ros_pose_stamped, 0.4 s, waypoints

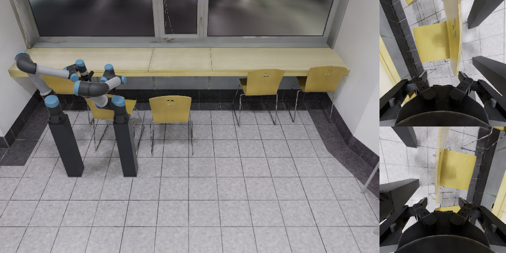R 279 -215 161, 24 -2 -97, 97 5 24, 85. L 342 62 176, 24 -2 -97, -94 24 -24, 85. Camera -2283 -935 1819, 77 0 -64, 0 -100 0
right_pose: {position: {x: 0.2792, y: -0.2150, z: 0.1614}, orientation: {x: 0.685, y: 0.718, z: 0.075, w: 0.095}}
right_gripper: {position: 0.0850}
left_pose: {position: {x: 0.3417, y: 0.0621, z: 0.1760}, orientation: {x: -0.610, y: 0.783, z: -0.083, w: 0.091}}
left_gripper: {position: 0.0849}

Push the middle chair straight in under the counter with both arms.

right_pose: {position: {x: 0.2784, y: -0.2145, z: 0.1606}, orientation: {x: 0.685, y: 0.719, z: 0.075, w: 0.094}}
left_pose: {position: {x: 0.3103, y: 0.0619, z: 0.1627}, orientation: {x: -0.607, y: 0.784, z: -0.091, w: 0.093}}
